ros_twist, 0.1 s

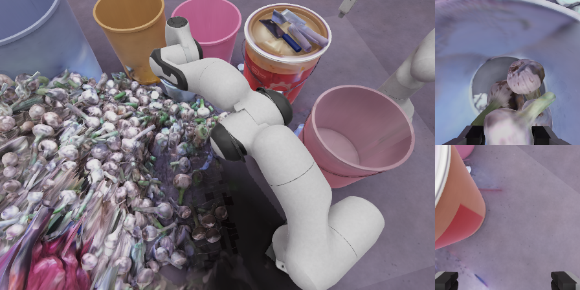R 337 -376 357, 11 -2 -99, 4 -100 3, 78. L 774 125 119, 15 4 -99, -90 43 -12, 38. Camera 189 563 900, 28 -33 -90, -77 -63 -1

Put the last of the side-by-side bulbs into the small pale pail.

right_twist: {linear: {x: 0.000, y: 0.000, z: 0.000}, angular: {x: 0.00, y: 0.00, z: 0.00}}
right_gripper: {position: 0.078}
left_twist: {linear: {x: 0.000, y: 0.000, z: 0.000}, angular: {x: 0.00, y: 0.00, z: 0.00}}
left_gripper: {position: 0.017}
